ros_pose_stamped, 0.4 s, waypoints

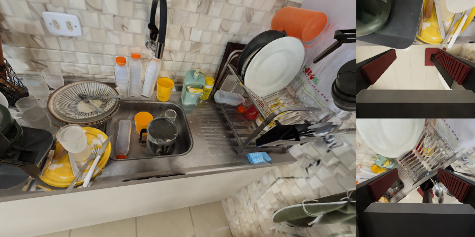R 482 -402 554, 29 1 -96, -64 -74 -20, 86. L 375 455 263, 0 -1 -100, -3 -100 1, 86. Camera 161 179 721, 62 -29 -73, -20 -96 21
right_pose: {position: {x: 0.4825, y: -0.4024, z: 0.5543}, orientation: {x: -0.923, y: 0.356, z: -0.135, w: 0.055}}
right_gripper: {position: 0.0856}
left_pose: {position: {x: 0.3752, y: 0.4545, z: 0.2634}, orientation: {x: 1.000, y: -0.013, z: 0.000, w: 0.006}}
left_gripper: {position: 0.0856}

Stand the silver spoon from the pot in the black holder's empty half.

right_pose: {position: {x: 0.4854, y: -0.3589, z: 0.5510}, orientation: {x: -0.926, y: 0.357, z: -0.120, w: 0.016}}
right_gripper: {position: 0.0703}
left_pose: {position: {x: 0.3746, y: 0.4563, z: 0.2626}, orientation: {x: 1.000, y: -0.013, z: 0.000, w: 0.006}}
